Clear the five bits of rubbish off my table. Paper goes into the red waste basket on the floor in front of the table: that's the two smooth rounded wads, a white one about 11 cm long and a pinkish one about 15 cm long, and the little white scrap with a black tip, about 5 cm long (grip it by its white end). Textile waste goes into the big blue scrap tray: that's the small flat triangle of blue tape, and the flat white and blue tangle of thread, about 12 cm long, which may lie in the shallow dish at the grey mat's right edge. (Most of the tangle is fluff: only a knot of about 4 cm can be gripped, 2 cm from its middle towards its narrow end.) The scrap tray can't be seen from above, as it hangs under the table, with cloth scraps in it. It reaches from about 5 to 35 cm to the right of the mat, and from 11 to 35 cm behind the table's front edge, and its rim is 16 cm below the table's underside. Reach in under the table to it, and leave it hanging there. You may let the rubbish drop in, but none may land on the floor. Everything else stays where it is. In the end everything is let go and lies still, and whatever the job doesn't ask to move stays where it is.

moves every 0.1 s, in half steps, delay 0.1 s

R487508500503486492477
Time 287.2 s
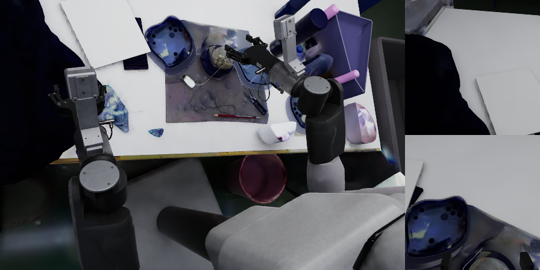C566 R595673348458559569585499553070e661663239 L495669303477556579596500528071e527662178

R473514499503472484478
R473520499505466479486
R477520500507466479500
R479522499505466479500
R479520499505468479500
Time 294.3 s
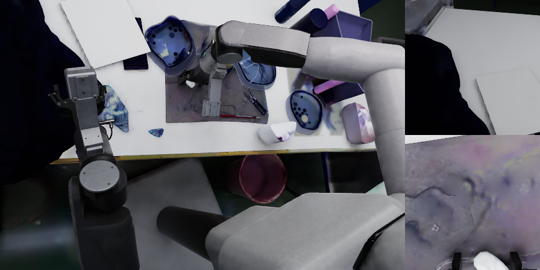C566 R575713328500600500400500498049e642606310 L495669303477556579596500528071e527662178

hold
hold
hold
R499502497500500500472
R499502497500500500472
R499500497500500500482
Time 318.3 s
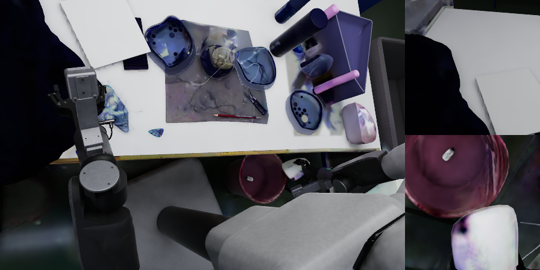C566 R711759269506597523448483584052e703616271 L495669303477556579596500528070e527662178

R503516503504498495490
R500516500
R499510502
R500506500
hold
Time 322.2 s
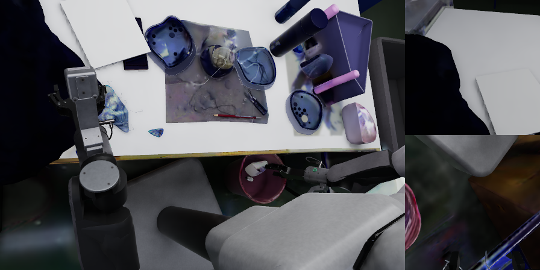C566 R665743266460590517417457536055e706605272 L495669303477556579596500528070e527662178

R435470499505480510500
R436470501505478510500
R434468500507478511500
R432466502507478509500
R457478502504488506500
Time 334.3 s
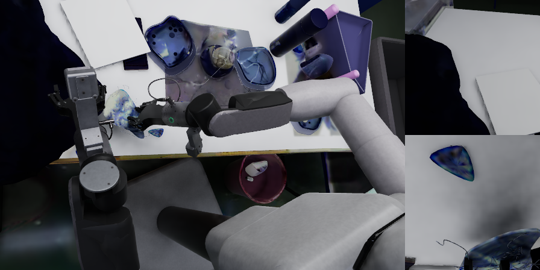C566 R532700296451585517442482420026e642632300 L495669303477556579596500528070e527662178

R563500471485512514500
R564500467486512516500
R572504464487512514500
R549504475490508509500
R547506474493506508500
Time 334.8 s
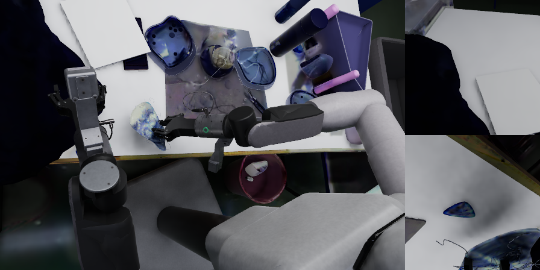C566 R547700289441580512438465430026e664633296 L495669303477556579596500528070e527662178

R555504468492508512500
R571508461490510511500
R552508472494508506500
R551508469494508506500
R555506462494508511500
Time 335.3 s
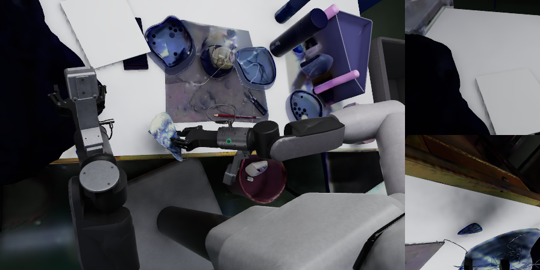C566 R559699283434574513437455436026e679630290 L495669303477556579596500528070e527662178

R571512455493510508500
R550510466494506504500
R548510466496506505500
R555504464497510508500
R572512451494510504500
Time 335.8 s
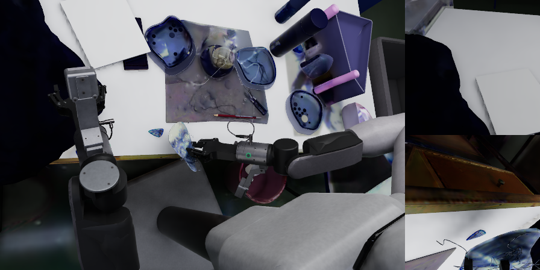C566 R571700276429568516437448442026e691625283 L495669303477556579596500528070e527662178

R548510466497506503500
R548512466497506503500
R555510462498508506500
R570518452497510503500
R549514464496508501500
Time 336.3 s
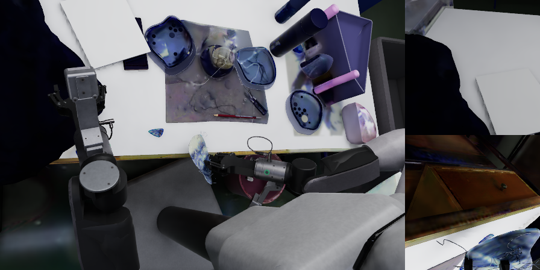C566 R584701268426564521436444447026e699619277 L495669303477556579596500528070e527662178

R548522470496508501500
R557526477501510503500
R573542472500512500500
R548530478498508499500
R546536489501506498500
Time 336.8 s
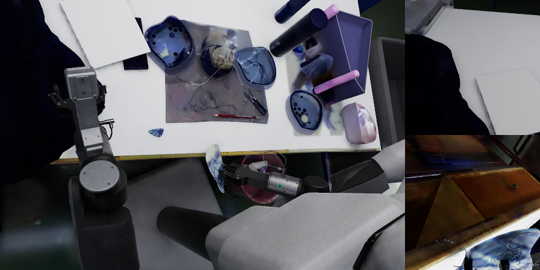C566 R597706262427562528433442453026e703616273 L495669303477556579596500528070e527662178

R553540499506508500500
R565552495505510498500
R543536492503506499500
R542536495503506499500e503512484
R549540504504510499500e502516482
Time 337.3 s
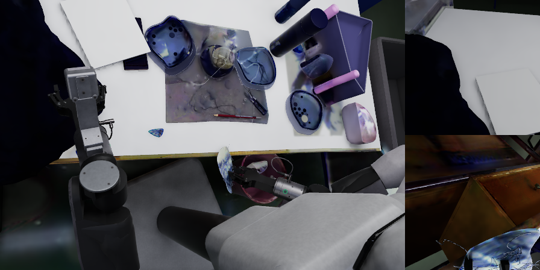C566 R609714263429561536430444456026e703617271 L495669303477556579596500528070e527662178

R561550506507512498500
R540534501504506499500
R539534503503506497500
R549538513507510498500
R559546514508510496500
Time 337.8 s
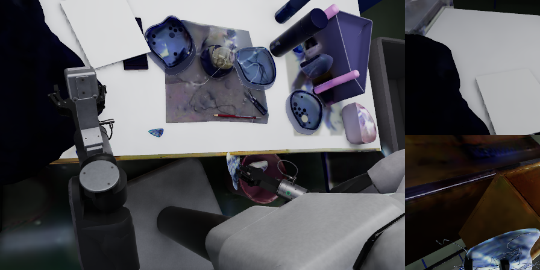C566 R621723266433559545426447459026e703621267 L495669303477556579596500528070e527662178

R539532505505506498500
R537530509505506498500e502516477
R547536516507510498500e504518472
R562544522508512494500
R539530509506506496500
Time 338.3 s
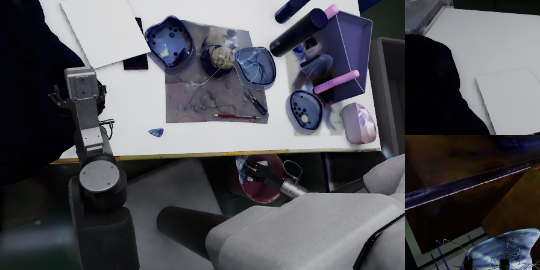C566 R633732270438557554421451462026e703626263 L495669303477556579596500528070e527662178

R537526515506506496500
R546532525508510496500
R550534526510508495500e502518465
R547532529510508495500e503518461
R557534532508512494500
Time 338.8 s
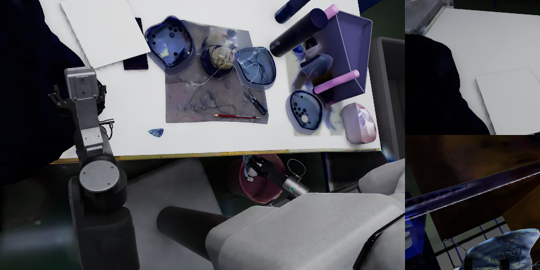C566 R644739277444555563417456465026e702630259 L495669303477556579596500528070e527662178

R541526523506508496500
R536522531510508497500
R539524545511512498500
R533520539510510497500e495520465
R530516540511510498500e493522459
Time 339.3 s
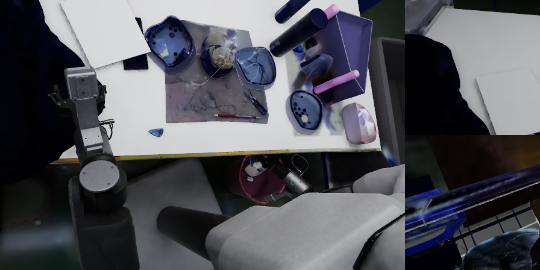C566 R655745287452551571413461469026e700635253 L495669303477556579596500528070e527662178

R542518549514516496500
R544520556517518495500
R522512533511510498500
R521508537511510498500
R531510551516514497500e471534467
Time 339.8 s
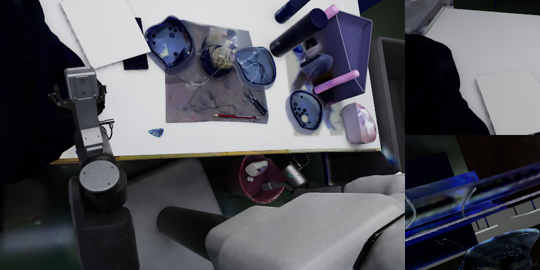C566 R663749298462544581409467475025e696641246 L495669303477556579596500528070e527662178

R532508555518514498500e466538463
R538514549516520497500
R540518554515520494500
R522512541510514495500
R520508541508512496500
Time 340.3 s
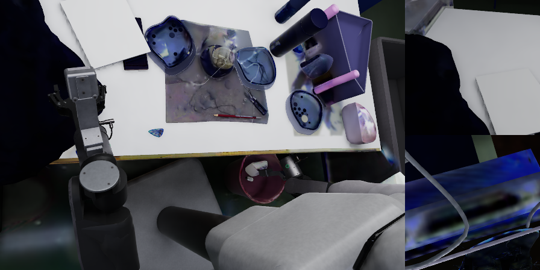C566 R671752311475533591405473483025e687651241 L495669303477556579596500528070e527662178

R522510541508512496500
R522508541508512496500
R509506524505506498500
R508504520503504497500
R512504521501506498500
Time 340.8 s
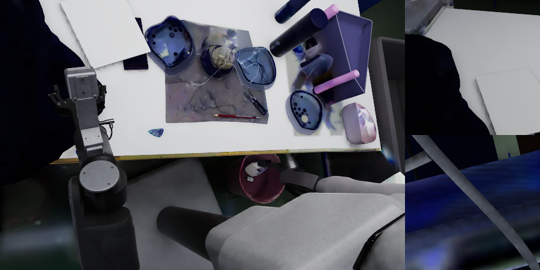C566 R676753320483528594403476490025e679656243 L495669303477556579596500528070e527662178

R512502521503506499500
R509500516e480510497
R506502513501504498500e484508497
R515500512503508499500
R507504509
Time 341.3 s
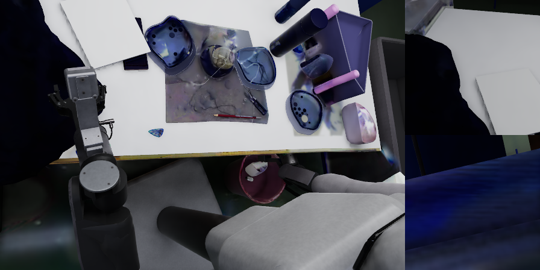C566 R678753324487527595403478493025e675658244 L495669303477556579596500528070e527662178

R504504512501504498500
R505502510
hold
hold
hold
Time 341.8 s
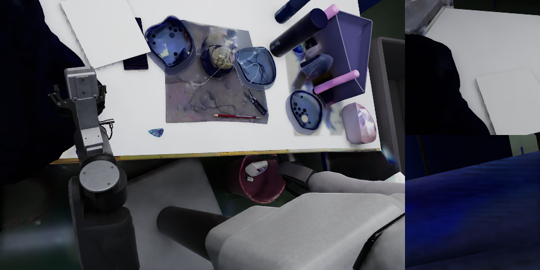C566 R680753326489526596402479495025e672660246 L495669303477556579596500528070e527662178

hold
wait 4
R500500500500500500529
R500500500500500500529
R500500500500500500520
hold
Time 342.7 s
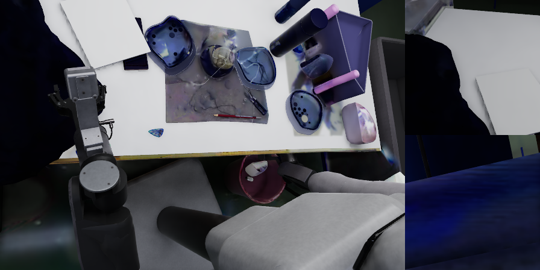C566 R679754326489526596402479495052e671660246 L495669303477556579596500528070e527662178

hold
hold
hold
hold
hold
